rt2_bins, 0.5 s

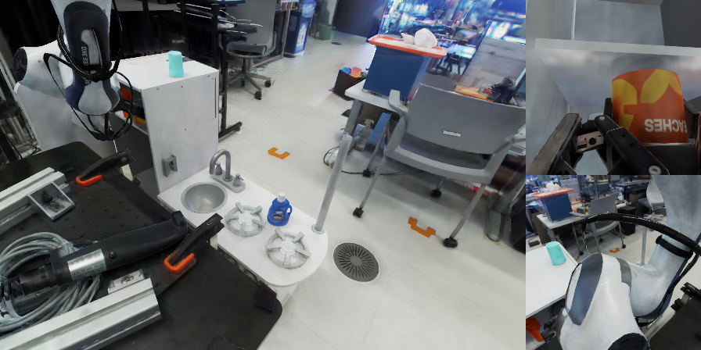R 559 460 261, 79 16 -60, -18 98 2, 63. Camera 166 -335 675, 64 46 -61, 64 -76 10

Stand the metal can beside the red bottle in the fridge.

0 134 129 124 128 129 127 188
